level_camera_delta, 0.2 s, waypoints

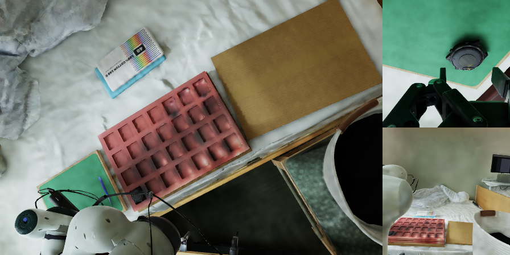R -735 1079 -291, -25 93 -28, 77 2 -64, 63. Camera 1137, -20 98 9, 98 20 0

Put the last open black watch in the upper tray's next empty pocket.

R500502502498499498499
